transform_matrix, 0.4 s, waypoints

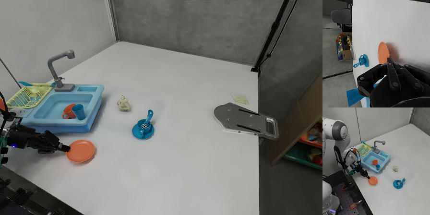R 390 94 44, 34 -78 -52, -22 48 -85, 2. Camera 218 -364 564, 68 29 -67, 39 -92 1
matrix: -0.915 -0.222 0.338 0.390 -0.404 0.475 -0.782 0.094 0.013 -0.852 -0.524 0.044; gripper: 0.002

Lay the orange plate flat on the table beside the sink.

matrix: -0.918 -0.204 0.341 0.400 -0.397 0.472 -0.787 0.092 -0.001 -0.858 -0.514 0.032; gripper: 0.000
